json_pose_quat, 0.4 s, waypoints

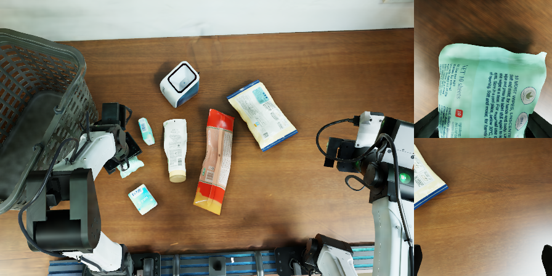R 245 -325 214, 54 -13 -83, -16 -99 4, 97. L 310 269 29, 13 11 -99, 58 -81 -2, 62. Camera 15 30 919, 36 -2 -93, -5 -100 0
{"right": {"position": [0.245, -0.325, 0.214], "rotation": [0.045, 0.954, -0.073, 0.288], "gripper": 0.097}, "left": {"position": [0.310, 0.269, 0.029], "rotation": [0.034, -0.949, -0.304, -0.079], "gripper": 0.062}}

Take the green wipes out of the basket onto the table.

{"right": {"rotation": [0.044, 0.954, -0.073, 0.287]}, "left": {"position": [0.300, 0.277, 0.021], "rotation": [0.051, -0.948, -0.306, -0.072], "gripper": 0.091}}
